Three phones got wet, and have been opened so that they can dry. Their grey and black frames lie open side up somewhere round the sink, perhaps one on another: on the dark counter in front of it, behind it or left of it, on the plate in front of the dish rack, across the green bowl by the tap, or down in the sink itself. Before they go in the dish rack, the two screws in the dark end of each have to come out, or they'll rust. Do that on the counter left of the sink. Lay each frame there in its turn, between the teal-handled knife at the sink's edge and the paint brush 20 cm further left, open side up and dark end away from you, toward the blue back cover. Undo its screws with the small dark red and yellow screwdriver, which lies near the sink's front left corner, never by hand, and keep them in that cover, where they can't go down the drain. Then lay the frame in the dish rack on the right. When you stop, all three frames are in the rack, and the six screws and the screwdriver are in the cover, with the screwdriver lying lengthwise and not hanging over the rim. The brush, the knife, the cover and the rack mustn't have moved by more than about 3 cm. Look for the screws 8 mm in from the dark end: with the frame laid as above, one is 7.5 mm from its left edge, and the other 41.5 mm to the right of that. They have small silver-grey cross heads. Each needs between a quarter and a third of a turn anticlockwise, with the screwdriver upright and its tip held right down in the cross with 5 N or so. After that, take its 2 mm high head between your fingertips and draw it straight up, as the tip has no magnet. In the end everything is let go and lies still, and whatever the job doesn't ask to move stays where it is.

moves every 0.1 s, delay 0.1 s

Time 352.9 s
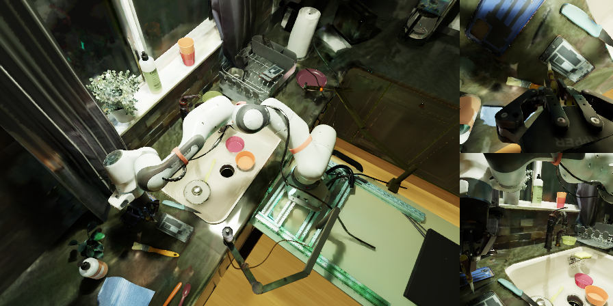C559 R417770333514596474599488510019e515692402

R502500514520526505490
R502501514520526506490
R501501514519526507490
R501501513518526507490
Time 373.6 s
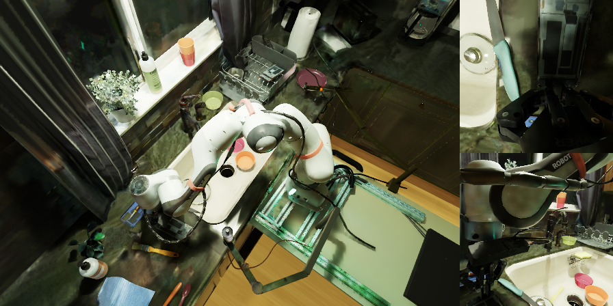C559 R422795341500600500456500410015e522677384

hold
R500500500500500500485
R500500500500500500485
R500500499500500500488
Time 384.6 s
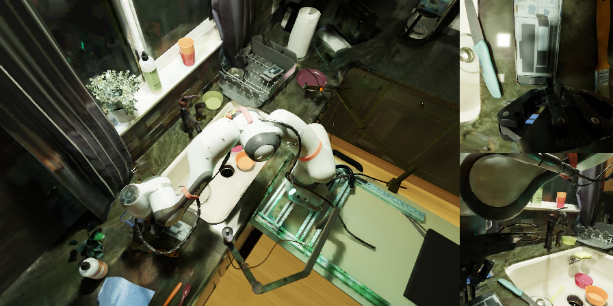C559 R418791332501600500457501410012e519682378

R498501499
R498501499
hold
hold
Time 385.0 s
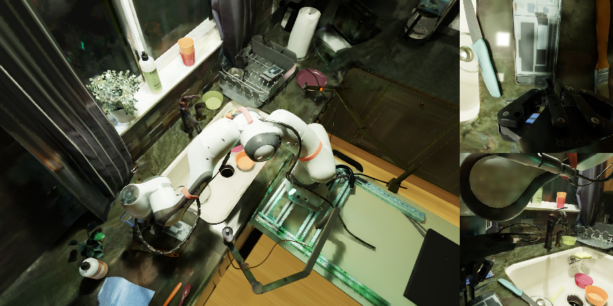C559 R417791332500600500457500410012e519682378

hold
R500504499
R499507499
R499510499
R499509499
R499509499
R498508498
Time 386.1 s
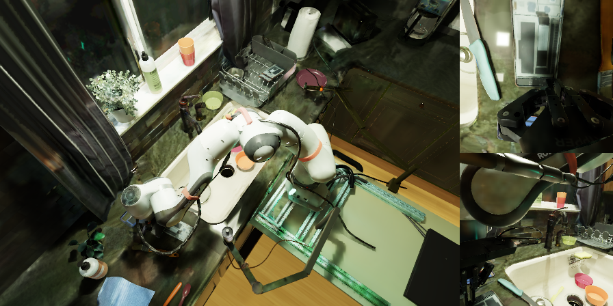C559 R418794332500600500457500410012e519683378

R497505499
R497504499
R497504499
R497503499
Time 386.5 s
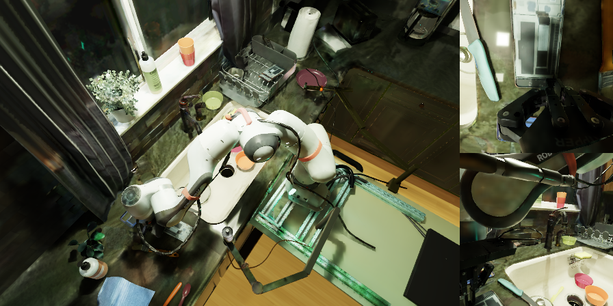C559 R418795332501600500457500410012e519683378

R497501499
R497499499
R497499499
R497499499
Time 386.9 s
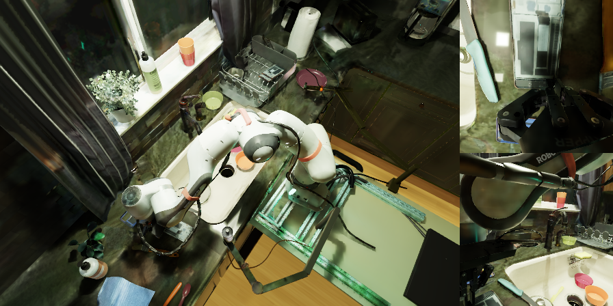C559 R417795332500600500457500410012e519683378

hold
hold
hold
hold
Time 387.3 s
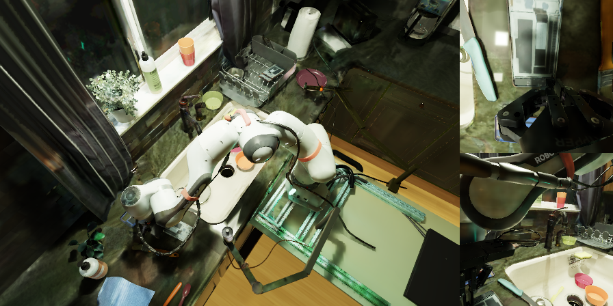C559 R417795331500600499457500410012e518684377

R502500501
R502500501
R502500501500500500488
R502500501500500500488
R502500501500500500489
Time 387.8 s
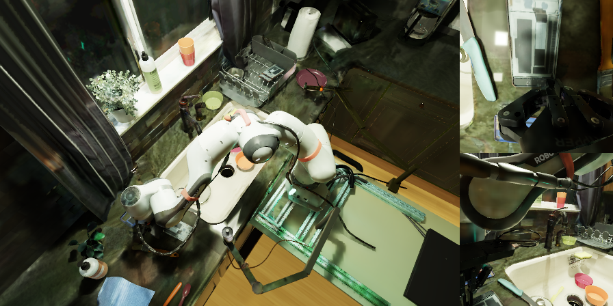C559 R417795331500600499457500410004e518684377

R502500501
R502500501
R502500501
R502500501
R502500501
R502500501
R502500501
R501500502
R501500502
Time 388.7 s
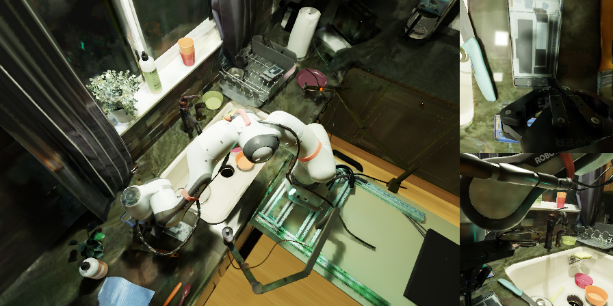C559 R417795331500600499457500410004e518684378

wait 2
R501499500
R501498500
R500496500
R500495500
R500493500
R500490500
R501487500
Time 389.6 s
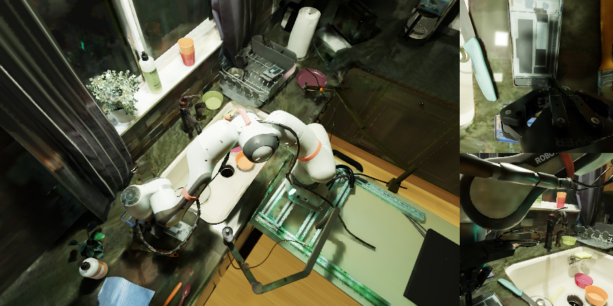C559 R417795331500600499457499410004e518684378

R501485500
R502487501
R503491501
R503494501
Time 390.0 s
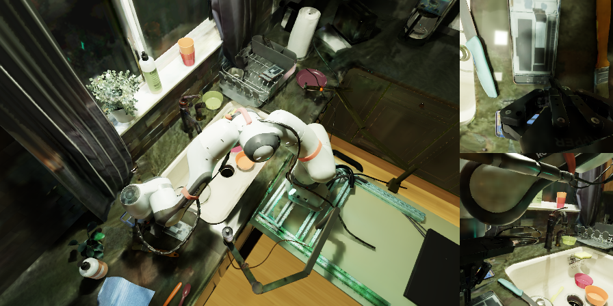C559 R416792331499600499457499410004e519683378

R503495501
R503495500
R502495500
R502495500
R501496499
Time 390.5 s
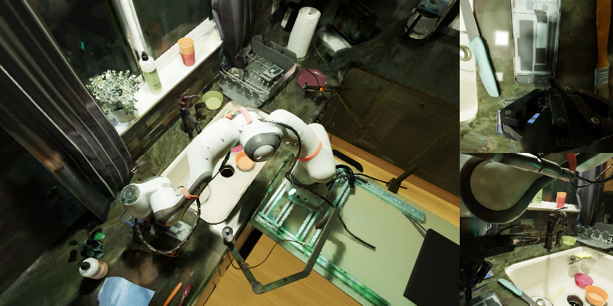C559 R417792332500600500457500410004e519682378

R501498499
hold
hold
hold
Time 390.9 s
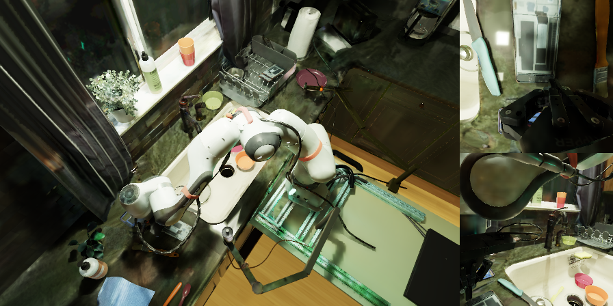C559 R417791332500600500457500410004e519682378

hold
hold
hold
hold
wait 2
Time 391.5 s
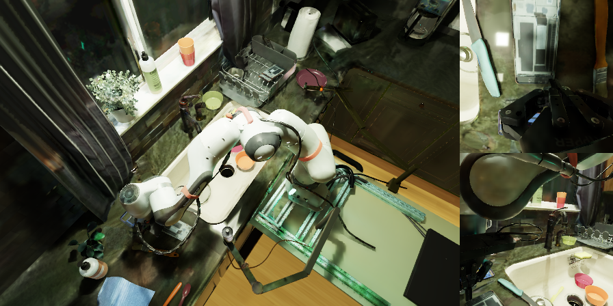C559 R417791332500600499457500410004e519682378

R485501505499502504496
R471501509498504508496
R457501514497507511496
R448501516496508514496
R446503514496508514496
R448504511496507513496
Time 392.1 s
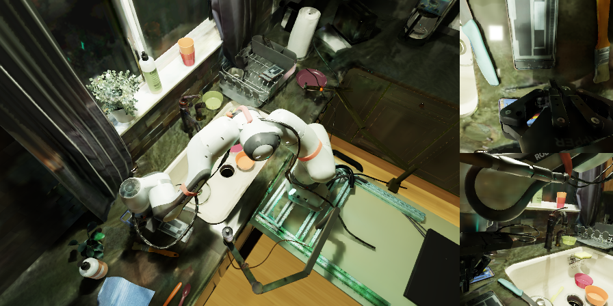C559 R407790337490599497451492413004e519683379

R454505507497506511496
R465505502498504508496
R469506501498503507496
R471507501498503507496
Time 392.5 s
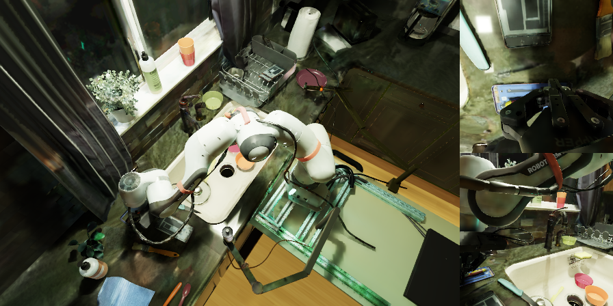C559 R399790339483598495448486416004e517686380

R471507502499503507496
R473508503499503506496
R475507502499502506496
R478506500500501505496
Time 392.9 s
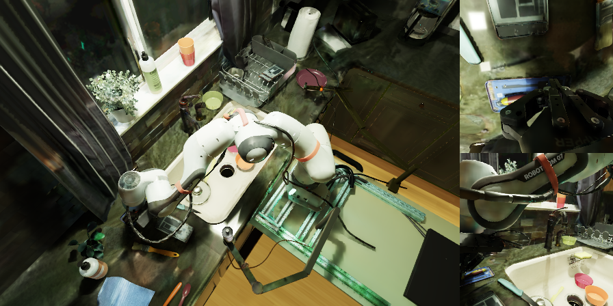C559 R395791340479598494446483417004e516688380

R482508499500501505496
R484510499500501504496
R486510499500501504496
R486510499501500503496
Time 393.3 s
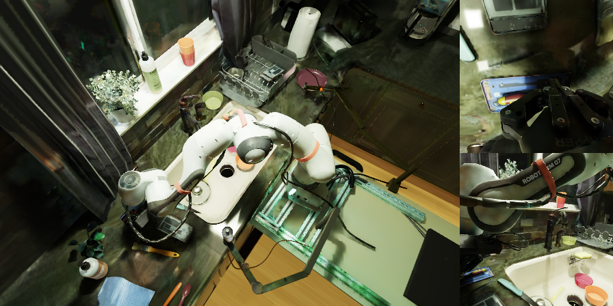C559 R394793340478597493446482418004e515689380

R487508499501500503496
R487506499501500503496
R487505499501500503496
R487504499501500503496
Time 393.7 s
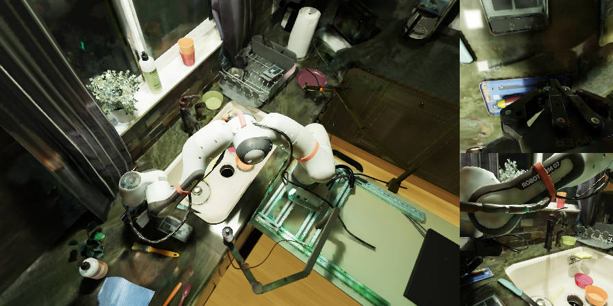C559 R394794340478597493446482418004e514690380

R487504499501500503496
R488504499501500503514
R491504499501500503509
R494503500501500502509
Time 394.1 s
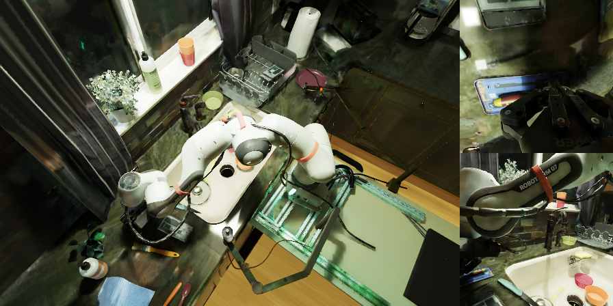C559 R391795340476597493446481418013e514692380

R498501500
hold
hold
R502499501
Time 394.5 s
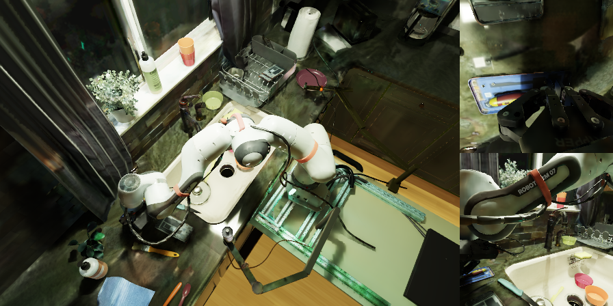C559 R390795340475597494447481418012e514692379

R502499501
R502499501
R502499501
R502499501
R502499501
R502499501
R502499501
R502499501
R509484499501499499500
R515469498501499497500
R529471495502498495500
R542477493502497493500
R553487491502496491540
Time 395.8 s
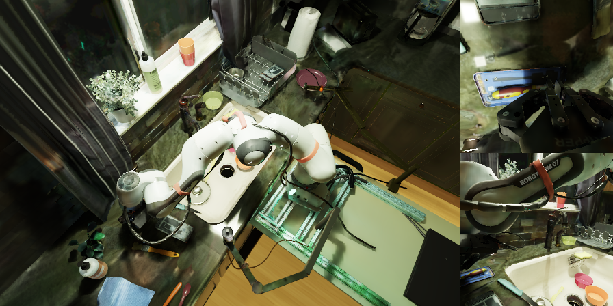C559 R392789339475597495447482417012e516688379

R558495490502495490540
R560498491502496490540
R560498491502496490540
R560497492502496490540
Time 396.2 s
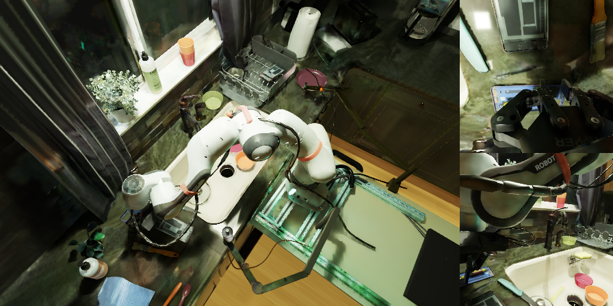C559 R405789336482598497450488414044e520681379

R559495492502496490540
R559494491501496490535
R557494491501496490525
R546494492500497492516
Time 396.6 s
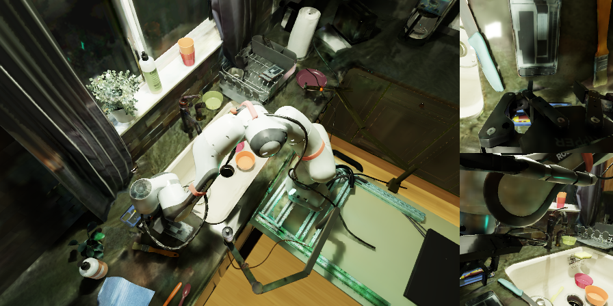C559 R418789334489599499453494412083e524675379

R542494493499497493506
R538494494499498493500
R536495494499498493500
R532494494499498493500
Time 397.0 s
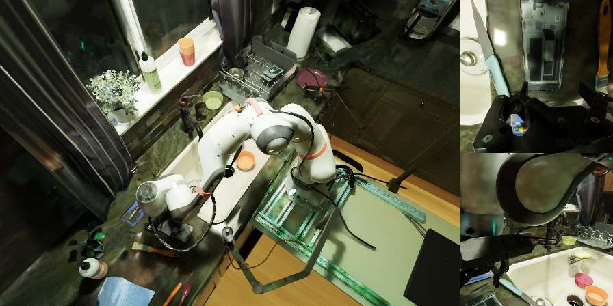C559 R426789333493600501454497411088e528671379

R529494494499498494500
R525494494498498495500
R523494494498498495500
R522494494498498495500
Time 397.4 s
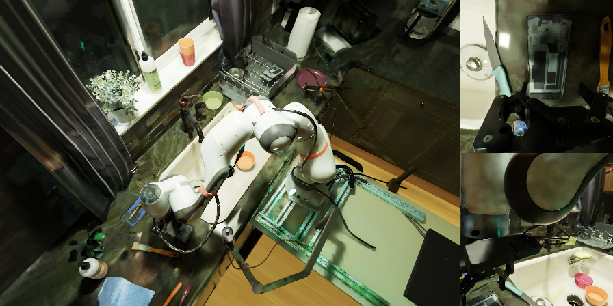C559 R431789332496600501455499411088e530669379

R520494494498498495500
R519494495498498495500
R519494495498498495500
R517494495498498496500
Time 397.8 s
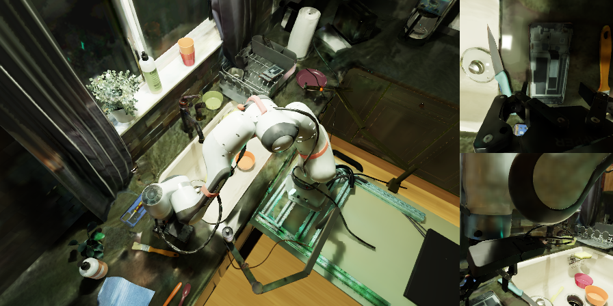C559 R434789332497600502456500410088e531668378

R515494495498498496500
R513494495498498496500
R511494496498498497500
R510494496498498497500
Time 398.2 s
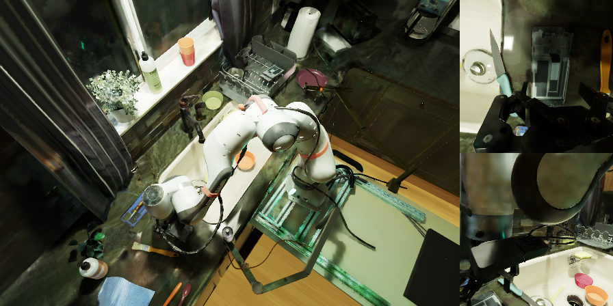C559 R435789332498600502456501410088e531667378

R510494496498498497500
R509494496498498497500
R506495498
R503498500
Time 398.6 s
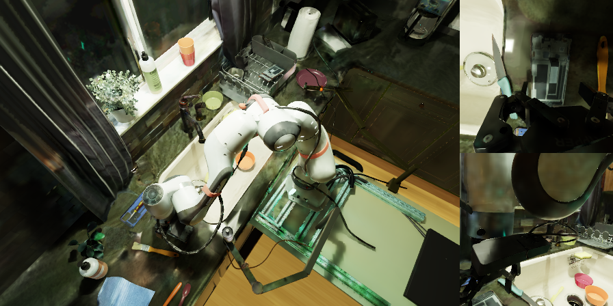C559 R437787330500600500457500410088e532667379

hold
hold
hold
R499501499
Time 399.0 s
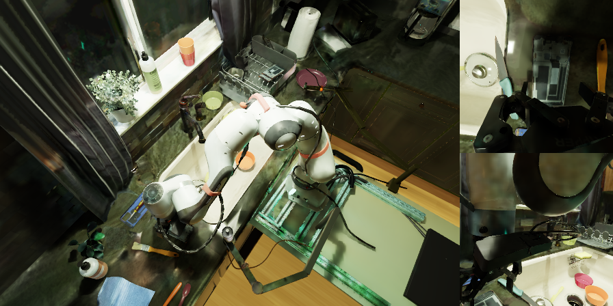C559 R438787331501600500458500409088e532666379

R498501498
R498500498
R498500499
R498501499
R498501499
R498501499
R498510499
R498518499
R498524499
R496523499
R495522500
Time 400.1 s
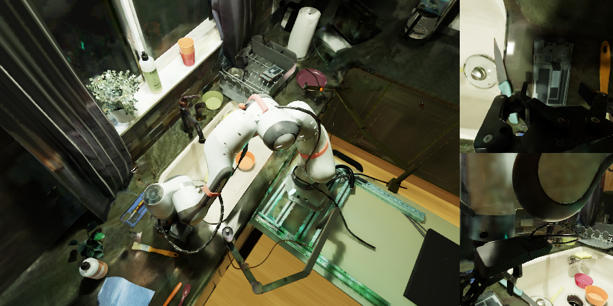C559 R439791330502600499458500409088e531668379

R494519500
R494517501
R494515501
R494514501501500503500
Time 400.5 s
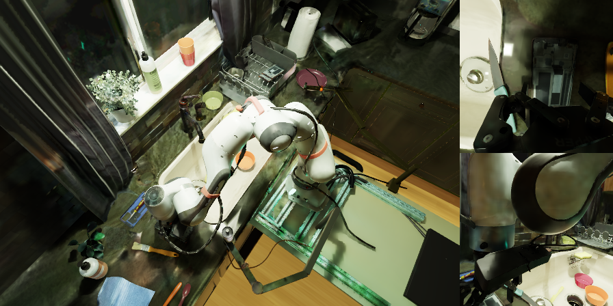C559 R439795330503600498457500410088e529669379

R494514501502500503500
R494513501502500503500
R495511502502500503500
R494510502502500503500
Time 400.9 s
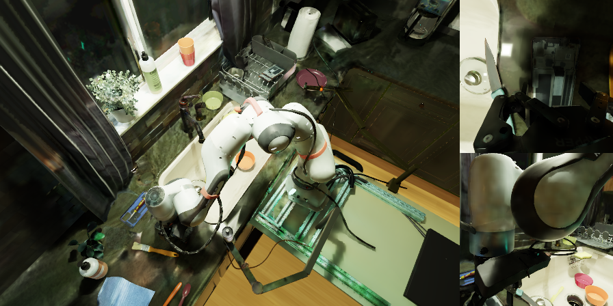C559 R439797330503600498457499410088e528670379

R494508502502500503500
R494507502502500503500
R495506502503500503500
R495506502503500503500
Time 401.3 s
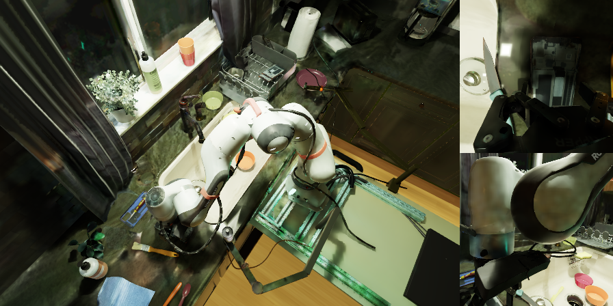C559 R438798330502600498457499410088e528671379

R496505501502500502500
R497504500
R498502500
hold
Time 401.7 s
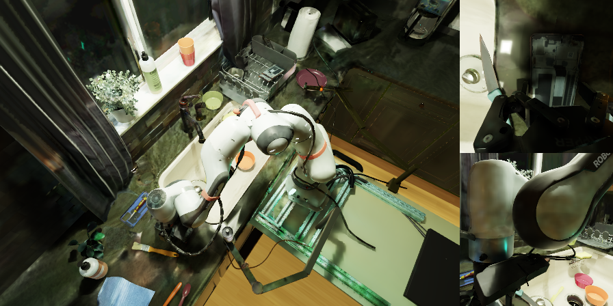C559 R438799330501600499458500409088e527671378

hold
hold
hold
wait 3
R499499500500500500467
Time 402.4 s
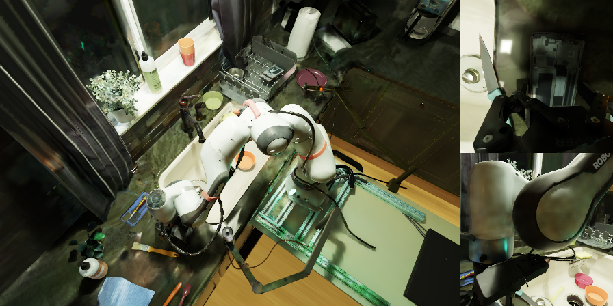C559 R437799330500600499457500410088e527672378

R500499500500500500467
R500500500500500500469
R501501500500500500477
R501501500500500500477
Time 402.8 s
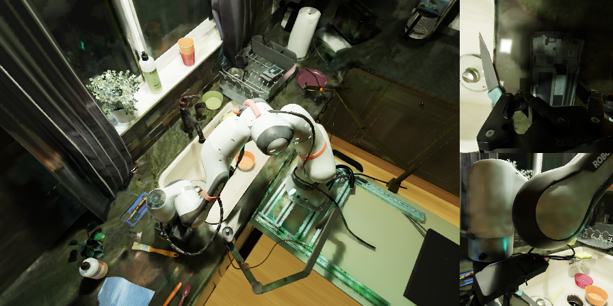C559 R437799330500600500457500410078e529670378

R501501500500500500477
hold
R502477501
R503452502
R516440514500504500490
R532434527499508499490
R545446535498511499490
R553461541498511498490
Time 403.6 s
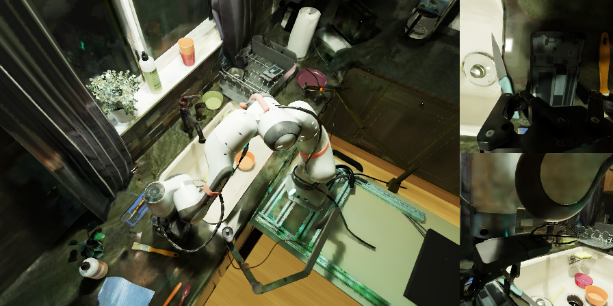C559 R438784334498600499452498412078e535664380

R557473541499511498490
R556479539498511499490
R553481536498511500490
R551481535497511501490
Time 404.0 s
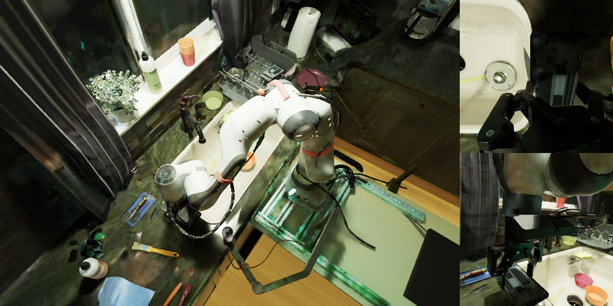C559 R450778345499600499443499418078e549655382

R550480535497510501490
R549479535497510501490
R548479536498509502490
R547479536498509502490
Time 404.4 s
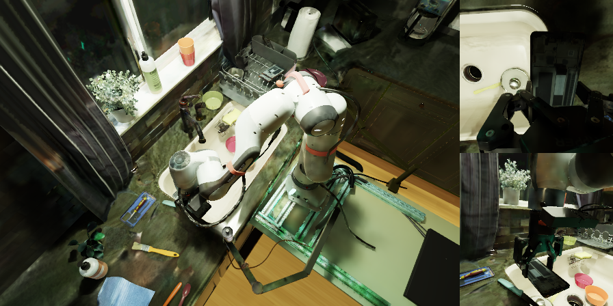C559 R461773354499600497434497425078e562649383

R547480537498509502490
R546480536498509502490
R546481536498509502490
R546481536498509502490
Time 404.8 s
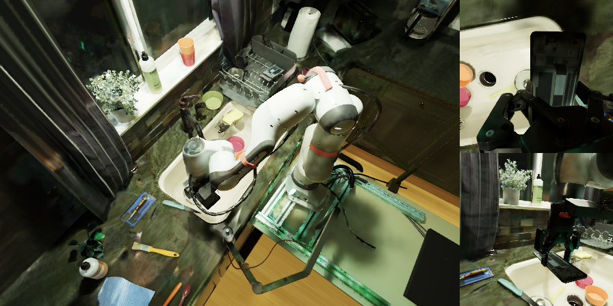C559 R471769364498600496427496432078e576645382

R547481536497509502490
R548481536497509501490
R549481536497509501490
R548481535497509500490
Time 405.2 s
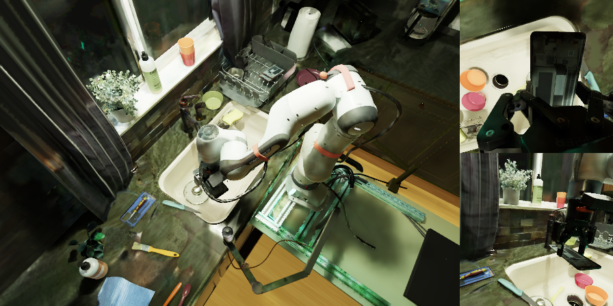C559 R481764375496600495420494441078e590645381

R547482535497509500490
R545483535497509501490
R543484535497509501490
R542486536496509501490
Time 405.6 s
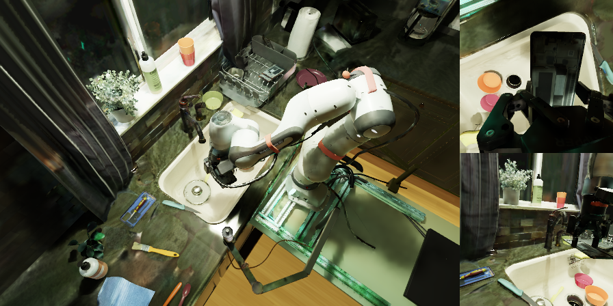C559 R491760386495600495414493449078e603646379

R540487537496509501490
R538488537496509501490
R536489538496509501490
R534490539497509501490
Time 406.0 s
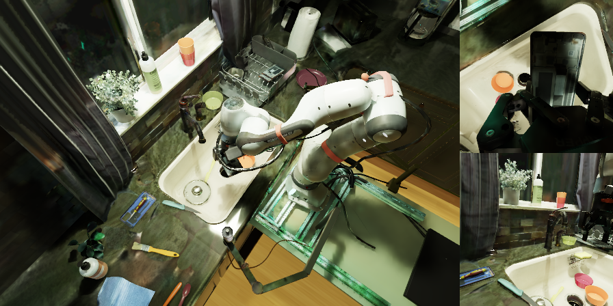C559 R499756397494600493409492460078e613649377

R533491540497508500490
R531493543498508500490
R530494545498508500490
R528496545498508500490
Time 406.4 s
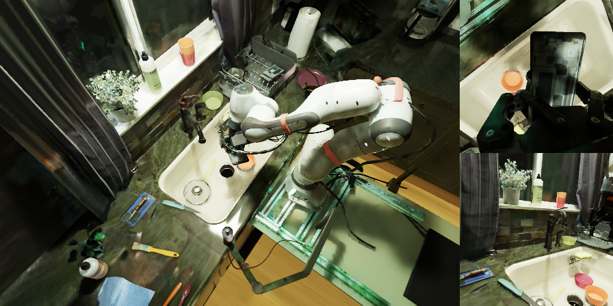C559 R506754410492599491405490470078e618651374

R527497545498508499490
R525497545498508499490
R523497545498507499490
R522496546498507499490
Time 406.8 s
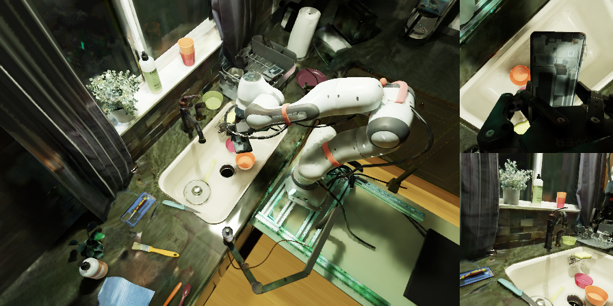C559 R512754424490599490403488481078e617651372

R520496547497507498490
R518496548497507498490
R517496549496508497490
R517496550496508497490
